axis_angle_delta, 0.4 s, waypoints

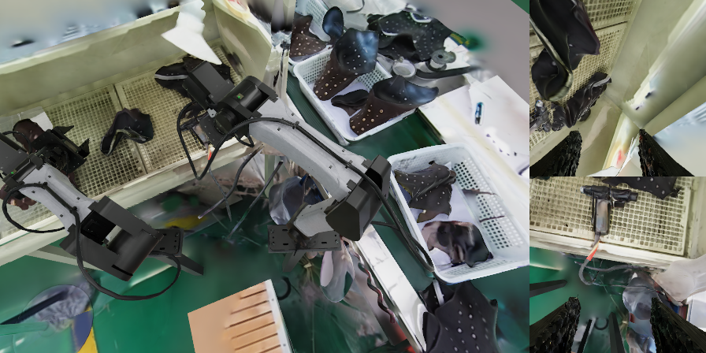R 225 -21 310, 46 23 -86, 54 -84 7, 55. L 244 365 267, 88 -2 -48, 42 52 74, 44. Camera -174 -110 880, 42 -1 -91, -4 -100 0

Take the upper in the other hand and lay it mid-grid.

done
